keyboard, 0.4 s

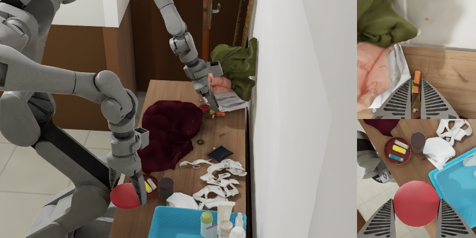R -155 1108 1126, 0 100 1, 81 0 -58, 108. L 159 1220 1755, 42 91 0, 0 0 -100, 22. Camera 1261, 0 59 81, 100 0 0

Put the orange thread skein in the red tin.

R> x24 L> d8 f17
